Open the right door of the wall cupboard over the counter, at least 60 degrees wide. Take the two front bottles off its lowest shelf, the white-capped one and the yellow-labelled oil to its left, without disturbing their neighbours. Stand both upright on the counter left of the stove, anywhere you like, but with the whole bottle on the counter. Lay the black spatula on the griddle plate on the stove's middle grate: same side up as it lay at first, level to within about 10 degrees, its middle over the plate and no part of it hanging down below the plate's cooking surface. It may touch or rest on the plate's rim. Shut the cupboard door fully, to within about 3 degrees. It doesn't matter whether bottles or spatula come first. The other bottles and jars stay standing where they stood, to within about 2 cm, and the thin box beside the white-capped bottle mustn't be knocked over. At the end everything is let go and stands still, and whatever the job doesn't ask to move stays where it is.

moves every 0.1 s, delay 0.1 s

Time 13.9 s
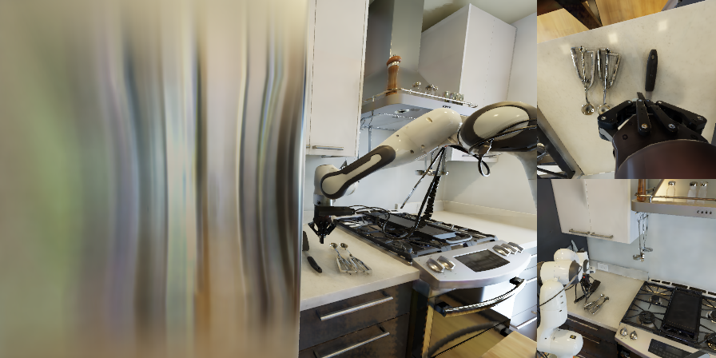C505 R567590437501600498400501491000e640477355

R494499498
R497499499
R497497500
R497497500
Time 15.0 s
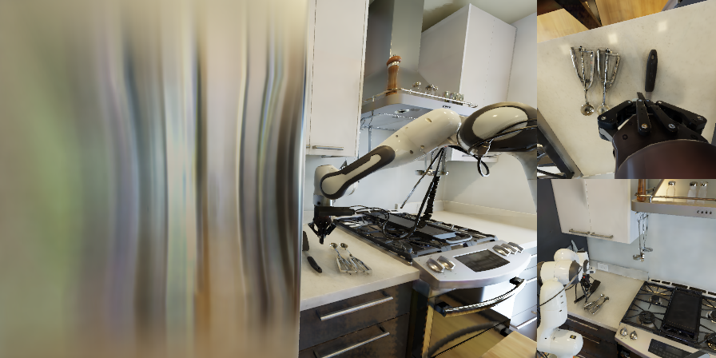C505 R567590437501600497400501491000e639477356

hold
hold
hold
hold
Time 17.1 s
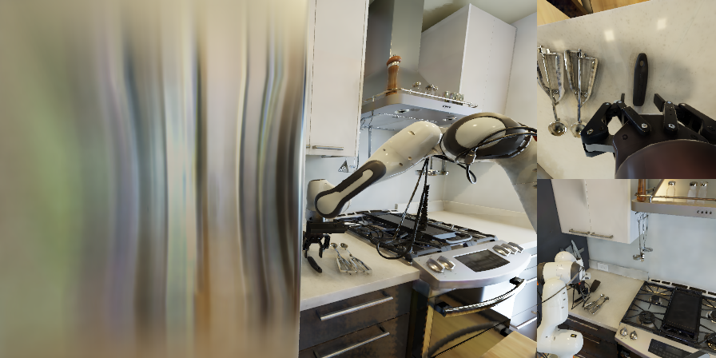C505 R556606431499600500401499489067e633482360

R499516505
R499516505
R499515505
R499512505
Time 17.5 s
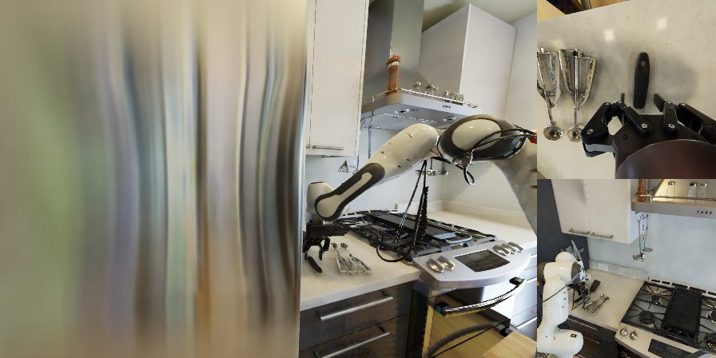C505 R556609431499600500401499489067e632483361

R499509505
R499507505
R499506505
R498505504
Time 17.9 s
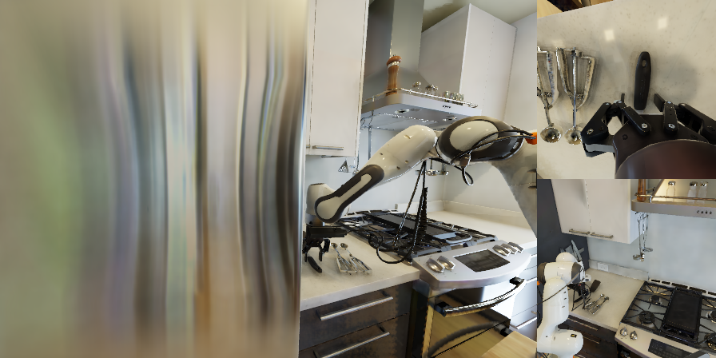C505 R556610431500600500401500488067e631483362

R498504504
R497502503
R497500503
R498499502
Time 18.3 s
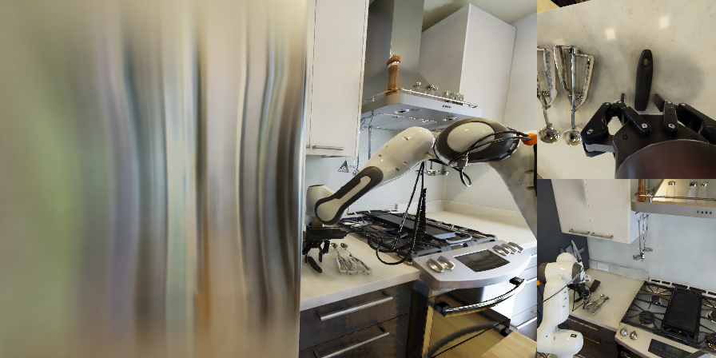C505 R556612432501600500401501488067e631484362

hold
hold
hold
R501500498
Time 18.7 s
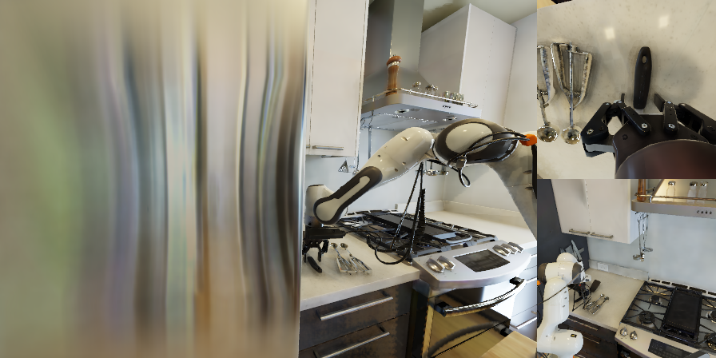C505 R556611433500600501401500488067e631485363

R501500498
R501500498
R501500498
R501500498
R501500498
R501500498499500499460
R501500498499500499460
R501500499499500500460
R500499500500500500460
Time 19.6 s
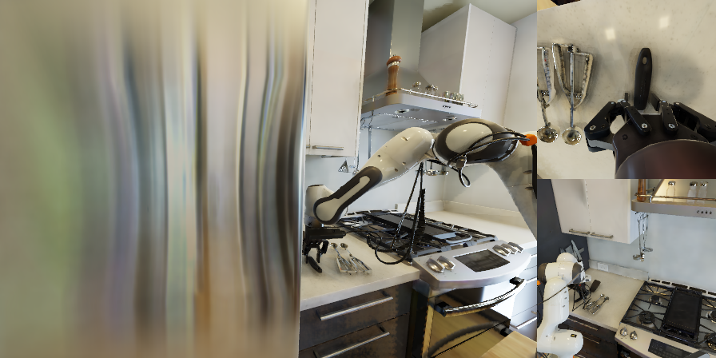C505 R556612432501600500401501488048e631485363

R500499500500500500460
R500499500500500500468
R500500500500500500469
R500500500500500500469
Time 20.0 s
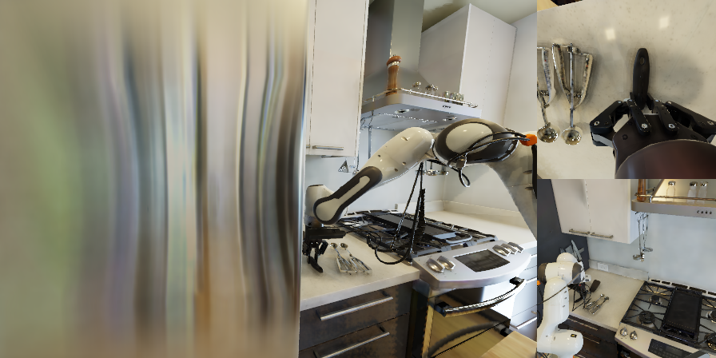C505 R556611432501600500401501488032e631485363

hold
R500500500
hold
hold
R500500500
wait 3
R504475502
R508451504
R522435510
R536426513
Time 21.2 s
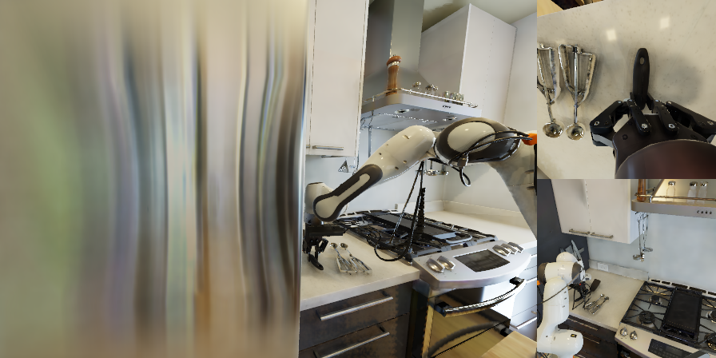C505 R557607433502600500401502488032e632483362

R546442514500498502490
R550461512499497502490
R551480510498497503490
R540493504498497503490
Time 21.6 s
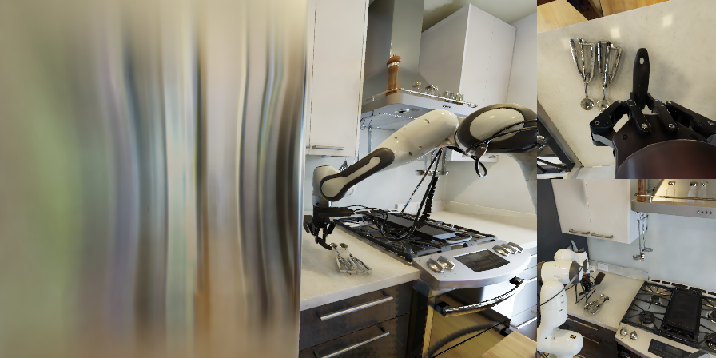C505 R568590440503600502401503488032e639477356

R539496504498497503490
R539496505499497503490
R542493507499497503490
R536492506500498504490
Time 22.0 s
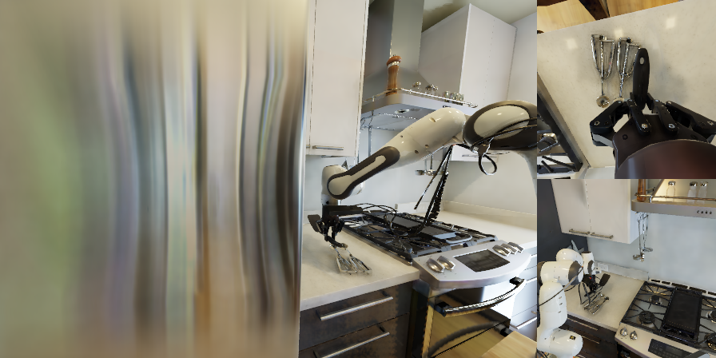C505 R580590444504600500401504487032e643476355

R537491507500498504490
R538491507500497504490
R542491509500497504490
R535492507500497504490
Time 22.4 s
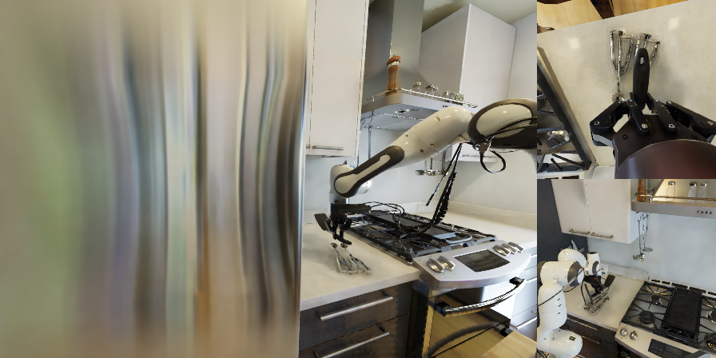C505 R592589448504600500401504486032e646475354

R536492507500497504490
R537492508500497504490
R541492509500497504490
R534492507500498504490
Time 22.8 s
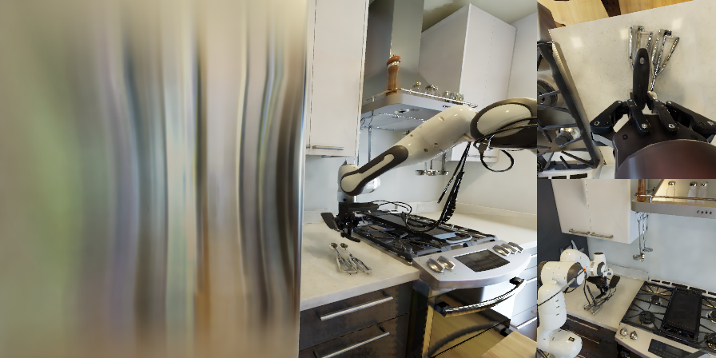C505 R604588452505600499401504485031e649474353

R535492507500498505490
R536492507500497505490
R540492509500497504490
R534492507501497504490
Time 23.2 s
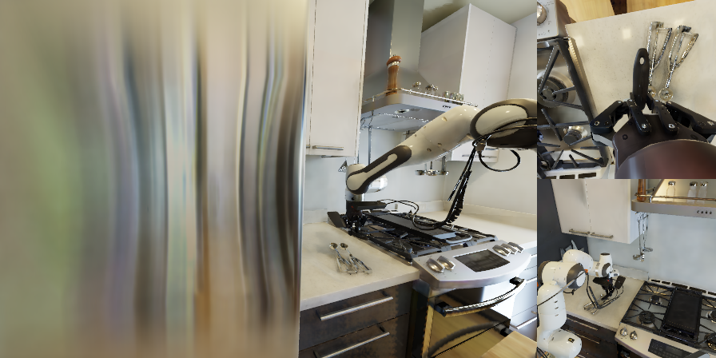C505 R615588457504600499401504484031e651473354

R535492507500498504490
R535491508500497504490
R539491510500497504490
R532491508500497504490
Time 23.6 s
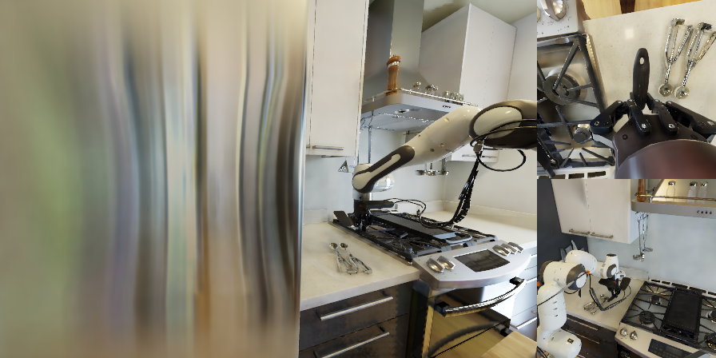C505 R627587460504600499402504483031e654473354

R533490510501498504490
R534490512501497504490
R538489515501497504490
R531490513500497504490
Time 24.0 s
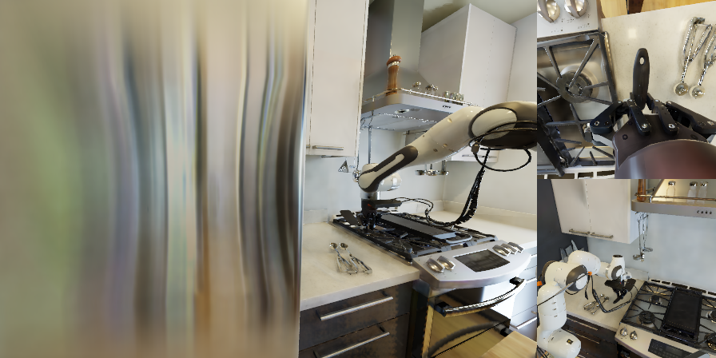C505 R639586464504600499402504482031e656473355

R532491514500498504490
R533493516500497504490
R537494519500497504490
R531496518500497504490
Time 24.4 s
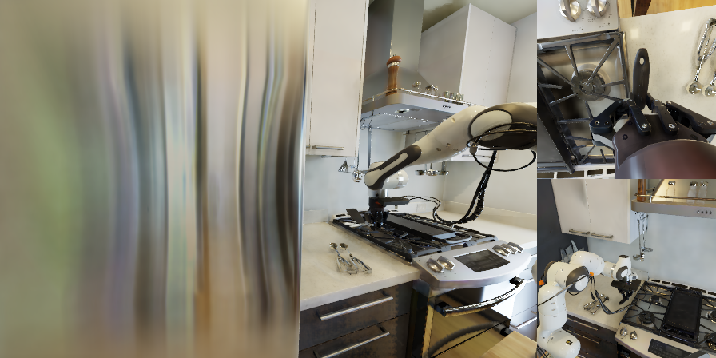C505 R650584467504600499402504481031e658473355

R532497520500498504490
R533497521501497504490
R537496523501497504490
R531496520501497503490
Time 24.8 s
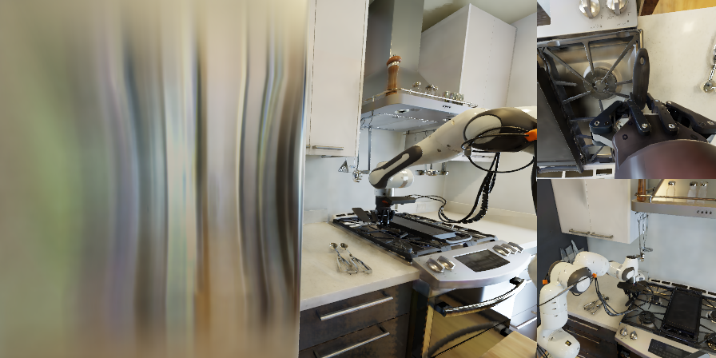C505 R661583471504600499402503480031e660475358

R533496520501497503490
R534496521501497503490
R538495523501497504490
R531496521501497504490
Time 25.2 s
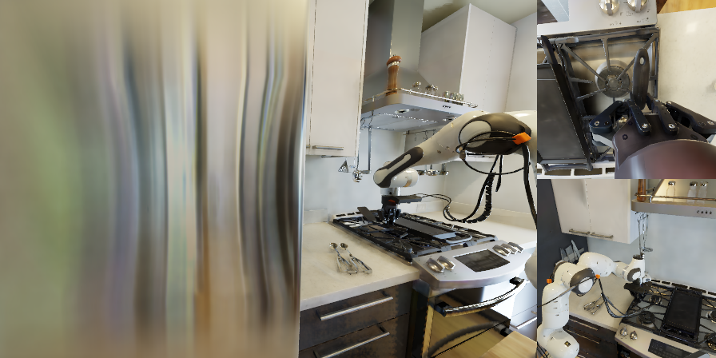C505 R673583475504600499402504478031e662476361

R533496522501497504490
R535496523501497503490
R539496524501497503490
R532496522501497503490
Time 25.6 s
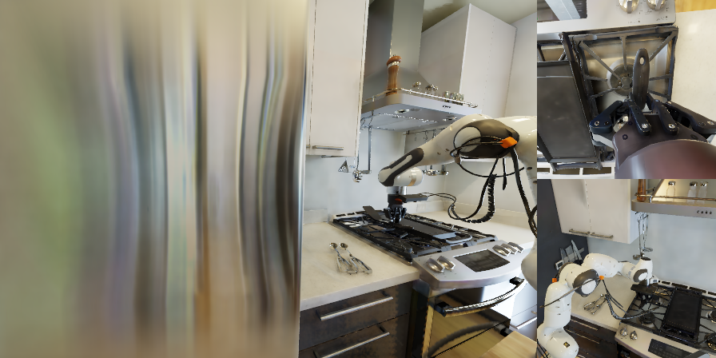C505 R684582479504600498403503477031e664478365

R533496523501497503490
R535496524501497503490
R539496526501497503490
R533497523502497503490
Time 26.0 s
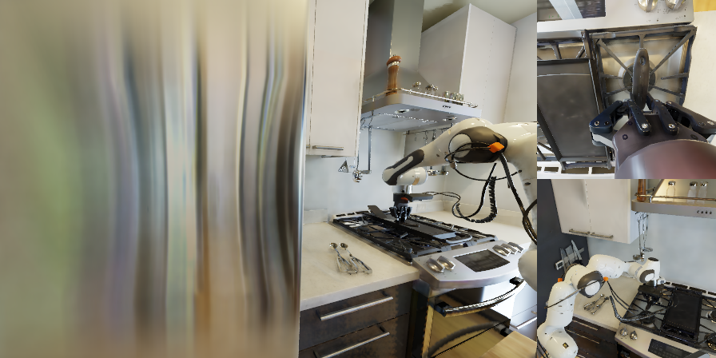C505 R695581483504600498403503477031e666482370

R535497524502497503490
R536497525502497503490
R540496526502497503490
R533496524502497503490
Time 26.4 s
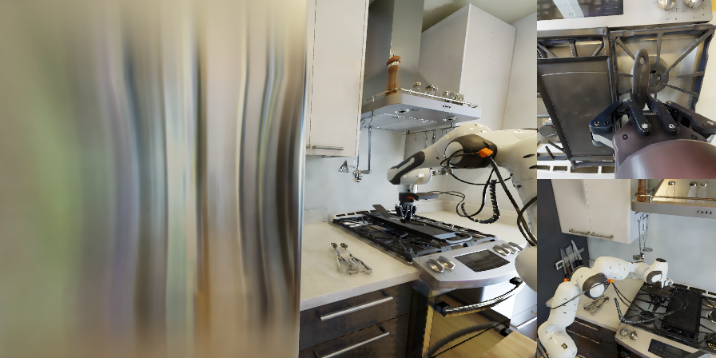C505 R706580487504600497403503476031e670486375

R535497525502496503490
R536497526502496503490
R541497528502496503490
R534498526502497503490
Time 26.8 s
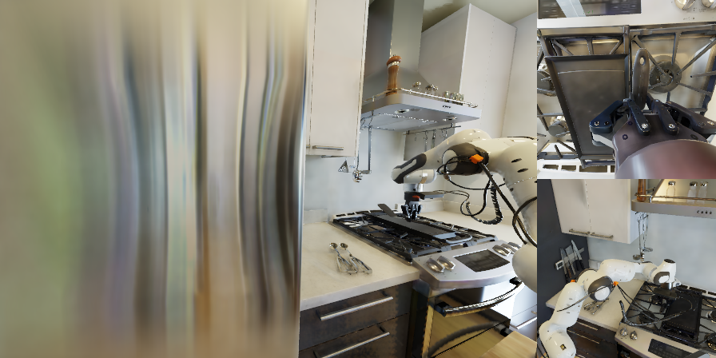C505 R717580491503600497403502475031e674491380

R536504526502497503490
R536509527502496502490
R537513528503496502490
R531512526503496502490
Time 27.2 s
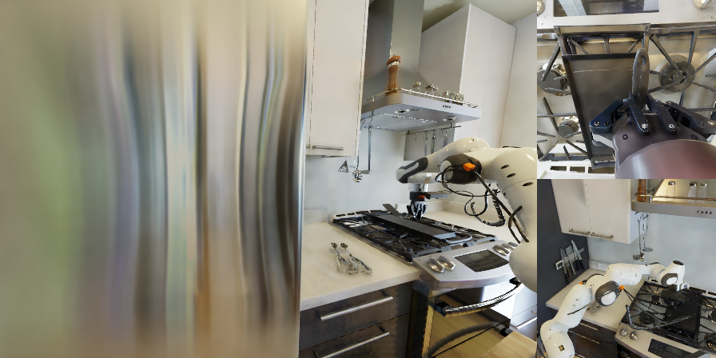C505 R729581495503600496403502475031e680499386

R524516523503497502490
R517517521503497503490
R511517519503497503490
R508515517503496503490
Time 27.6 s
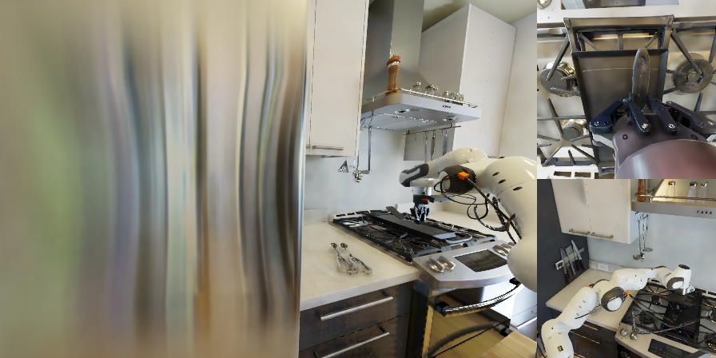C505 R737586498503600496403502475031e684507390

R506512515503496502490
R504509513503497502490
R503507512504497503490
R503506512504497503490
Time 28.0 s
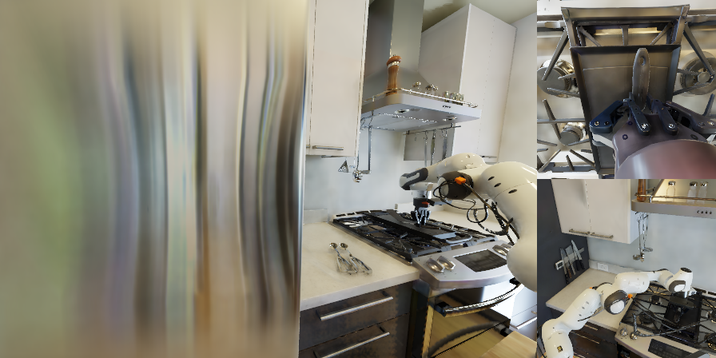C505 R739591499503600495403502474031e686512393

R503506511504497503490
R503506512504497503490
R502504512504497502490
R500503511504497502490
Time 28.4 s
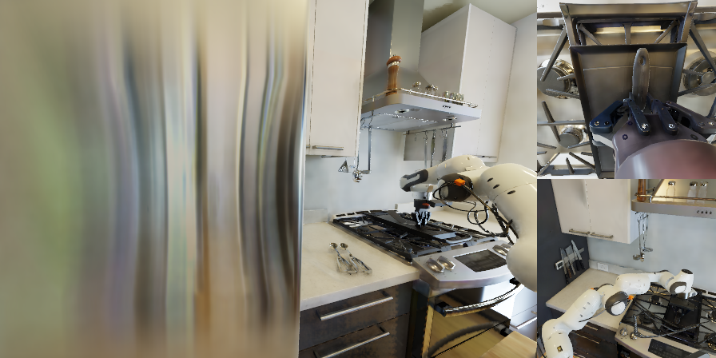C505 R741593500503600496403502474031e687514393

R499502510504497502490
R499502510503497503490
R499502510503497503490
R499502509503497503490
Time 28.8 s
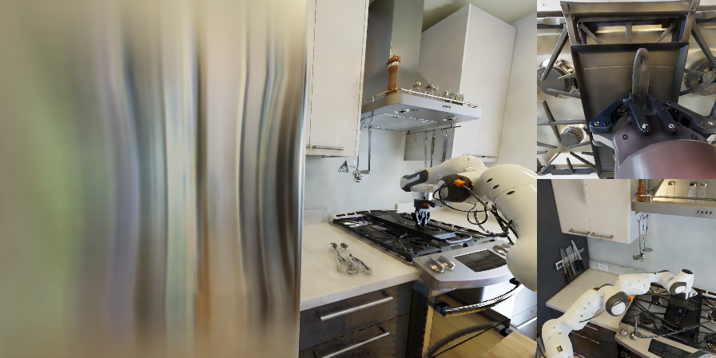C505 R741593500503600496404502474031e687514394

R499501507503498502490
R499500505
R499500503
R499499503
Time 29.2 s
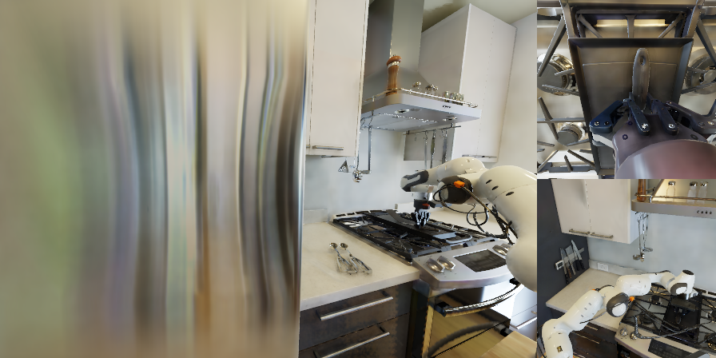C505 R741594502501600498404500472032e688516394

R500499502
R501499502
R501499501
hold
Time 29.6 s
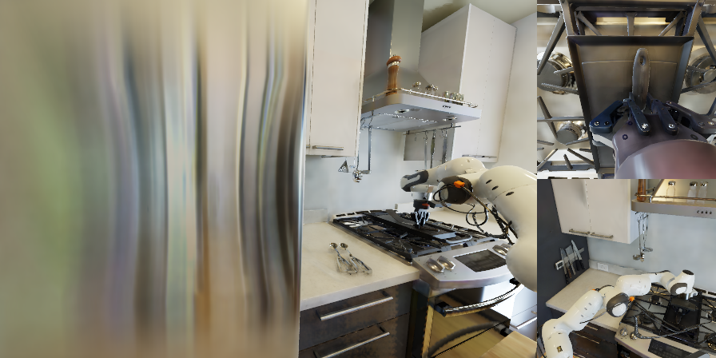C505 R740593502501600499404500472032e688516394

hold
hold
hold
hold
R500500498500500500521
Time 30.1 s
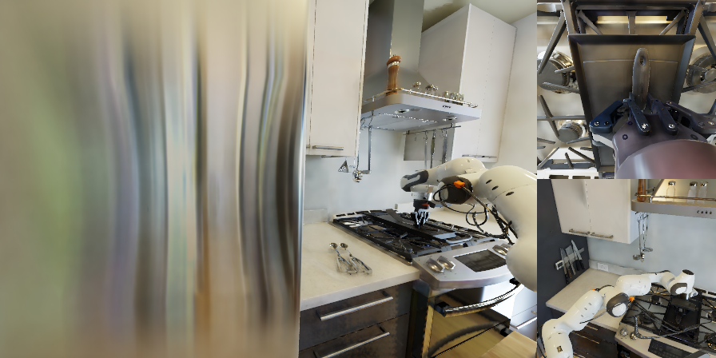C505 R741593503501600499404501472032e688516394

R500500498500500500521
R500500498499500500521
R499500498499500500514
R499500498
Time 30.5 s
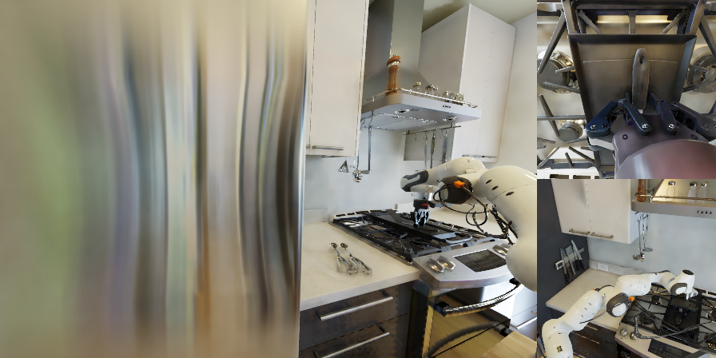C505 R741593503501600500404501472050e688516394

R499500498
R499500498
R499500498
R499500498
R499500498
R499500498
R499500498
R498476496
R498451495
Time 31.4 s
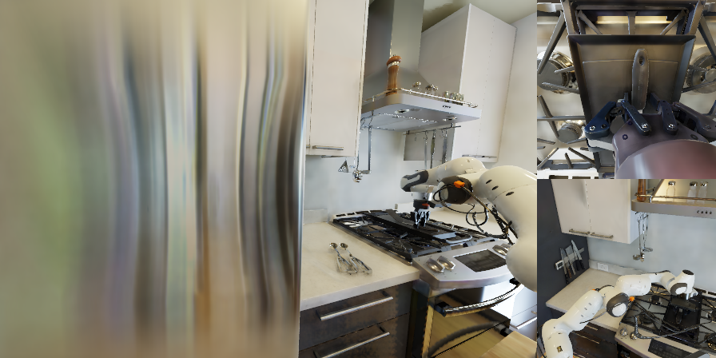C505 R741593503501600499404500472053e688515394

R491430492501502501500
R485419490503504502500
R470425483505510505500
R455437477507515509500
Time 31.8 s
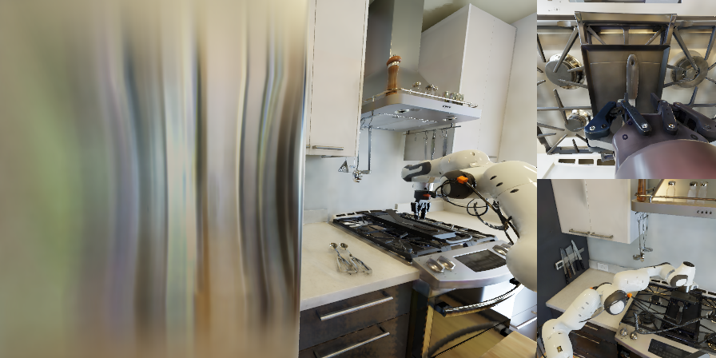C505 R738576501499600500404500473053e686509390

R440450471507518512500
R433457467508519513500
R431459466510520513500
R431460464510521513500
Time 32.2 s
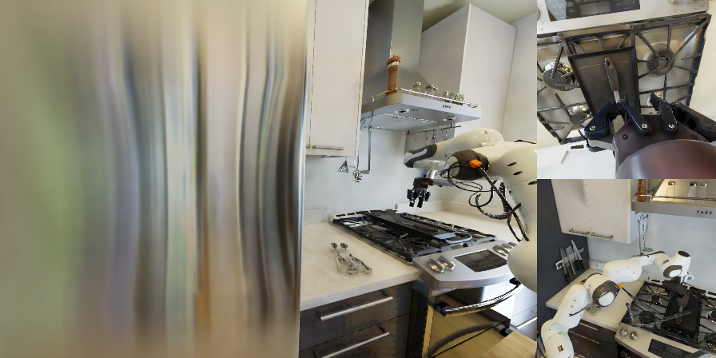C505 R723558496490599508401491487053e680492379

R432459463511521513500
R433459462511522513500
R435458463511522513500
R436458464511522513500
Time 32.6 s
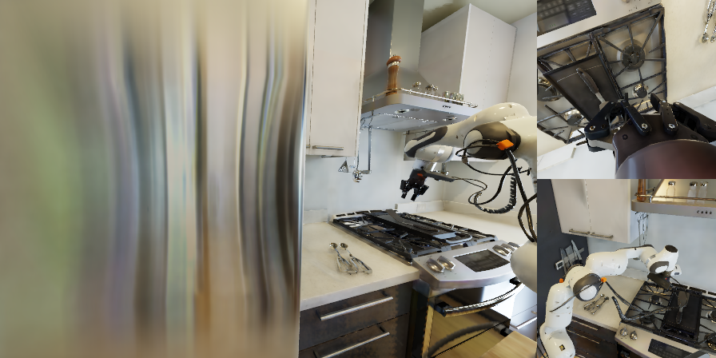C505 R704545487480596519402479504053e672477362

R437458465512522513500
R438457467512522513500
R438457467512522513500
R439456468512522512500
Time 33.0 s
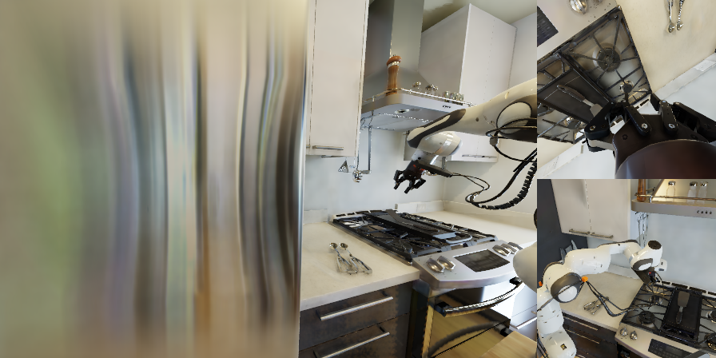C505 R684532479473591533408465520053e667469341

R440455468512522512500
R441455469512522513500
R442454470512522513500
R444454471512522514500
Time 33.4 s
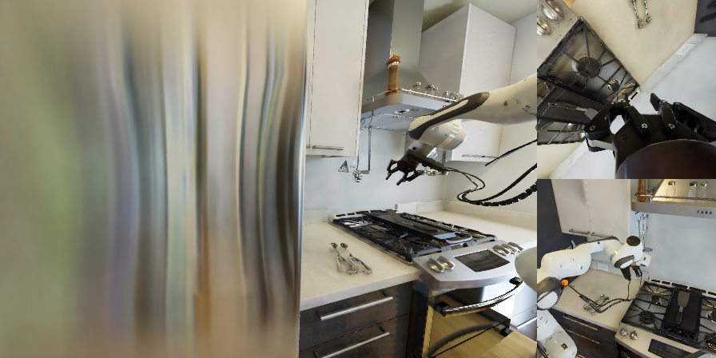C505 R665519470471583547418453533053e663467320

R443454473512522514500
R443454475512521514500
R449460480511519513500
R456465485509516512500
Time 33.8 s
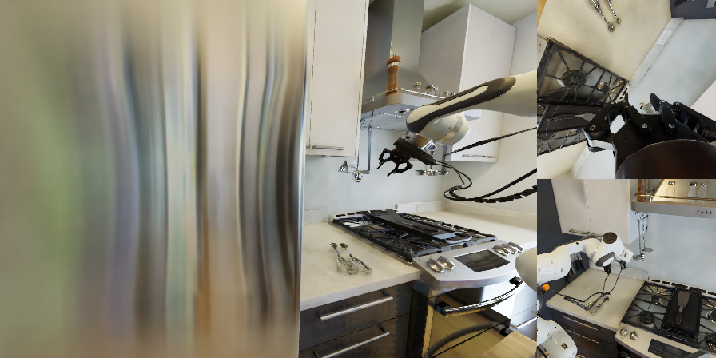C505 R645507461471574560432440542053e660469304

R463468489508515512500
R477475495507512509500
R477475499507511509500
R474474500507511509500
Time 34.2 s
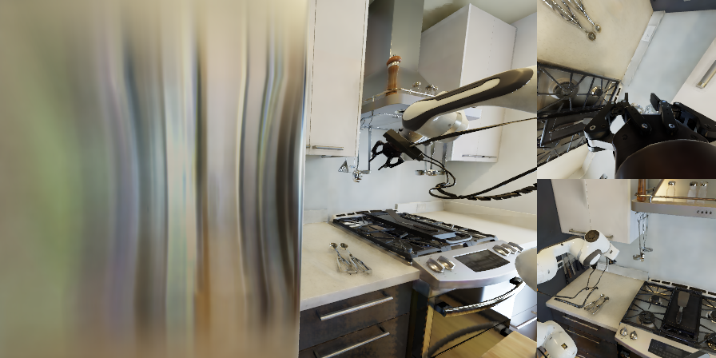C505 R632499456472568568442431544053e657472295

R468471501507512510500
R474475501506510509500
R472474502507509509500
R471473504507509510500
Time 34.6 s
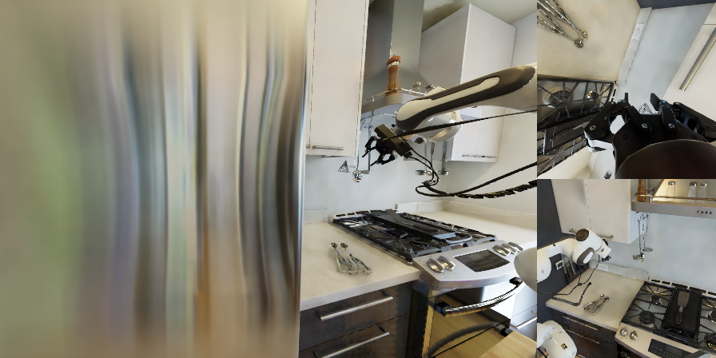C505 R622494455472563573451426545053e654473292

R466471505508510511500
R473475505506509509500
R470474507506508510500
R468471510507507511500
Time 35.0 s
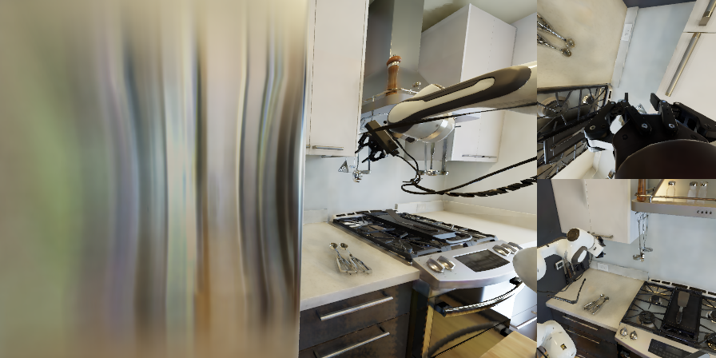C505 R611490454473557577459420544053e650475291

R462468512508507512500
R468471512507506510500
R465471514506506511500
R463470516506506512500
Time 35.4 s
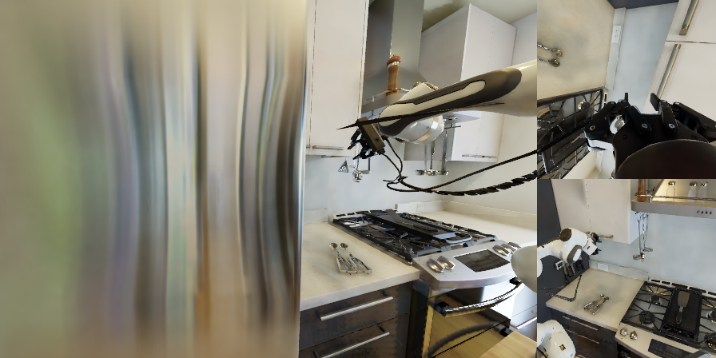C505 R601487453473551582467415542053e646475291

R459468517507506513500
R464471517506504511500
R467472516506504511500
R472473516505504510500
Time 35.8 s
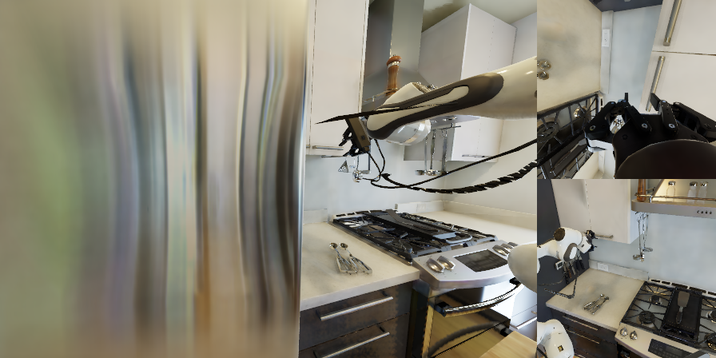C505 R590483455473545585475411539053e641476292

R475473516505503510500
R478474515505503509500
R481475514504502508500
R484476513504502508500
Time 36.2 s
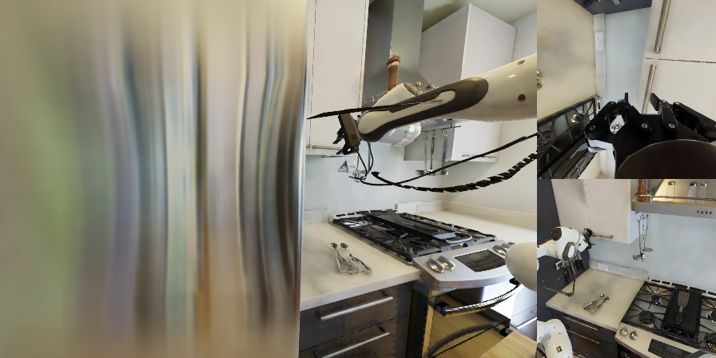C505 R583481456473542587480409537053e637477294

R485476512504502507500
R486476512504502507500
R486477511504502507500
R487477511504502507500
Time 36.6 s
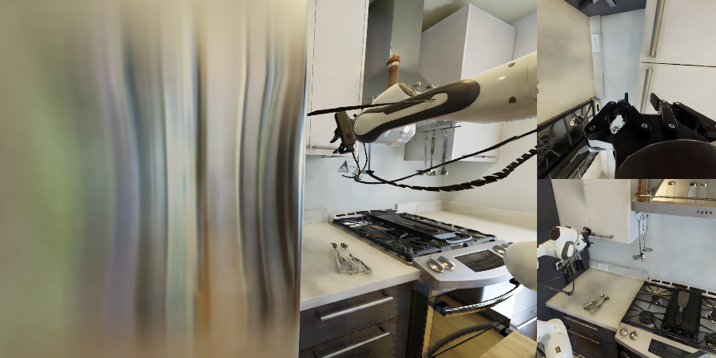C505 R580480457473540588483408536053e635477295

R489478511503501506500
R492478510503501505500
R495479510503501505500
R496479509503501505500
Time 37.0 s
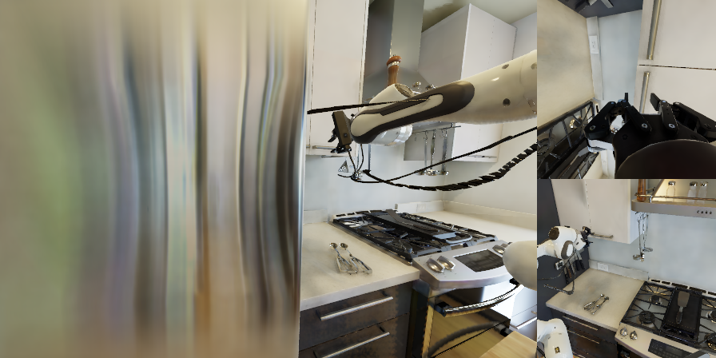C505 R578479457473539588484408536053e634477295

R496480509503501505500
R496480509503500505500
R496483508502500504500
R497489506501500503500
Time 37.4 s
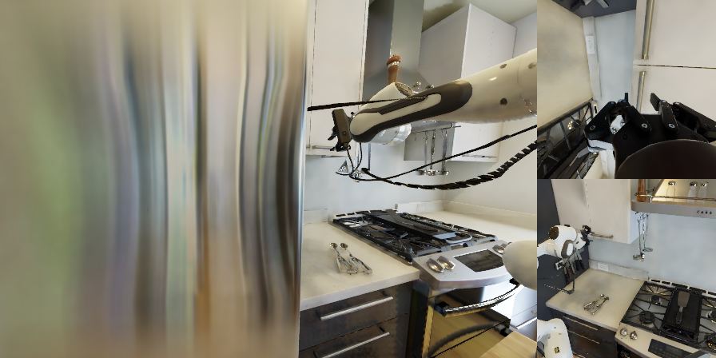C505 R577476458473536589487407534053e633477296

R498495504
R499499502
hold
R500502498
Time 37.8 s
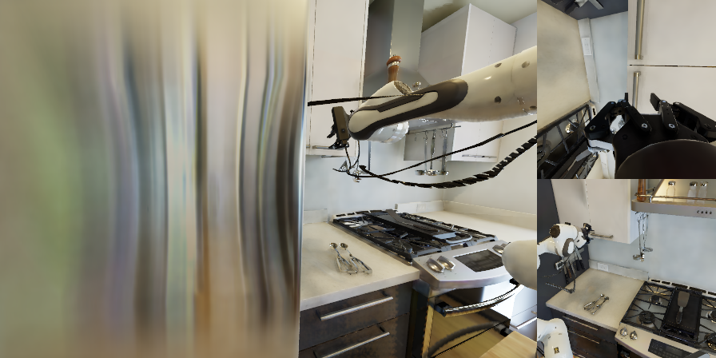C505 R577474460472535589489406534053e633476298

R501501498
R501501498
R501501498
R501501498
R501501498
R501501498
R502501498
R498505509
R495509517
R494511524
R494508522
R494504522
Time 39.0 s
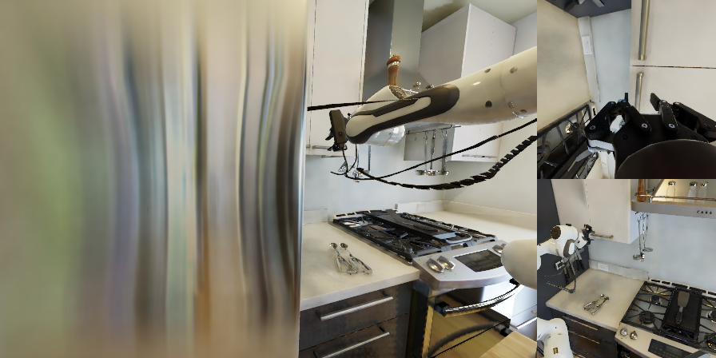C505 R576477462473535590489406534053e632476300

R493501521
R492500519
R492499518
R492499516
